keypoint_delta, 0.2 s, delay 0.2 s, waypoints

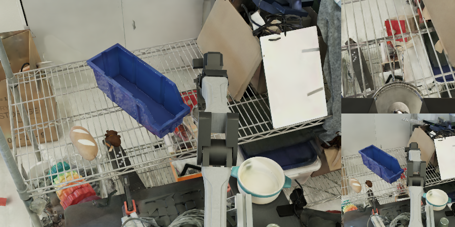R 116 1069 978, -4 84 54, 100 0 7, 14. Camera 1116, 0 74 67, 100 0 0

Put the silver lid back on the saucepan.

R500498500483500499517500501
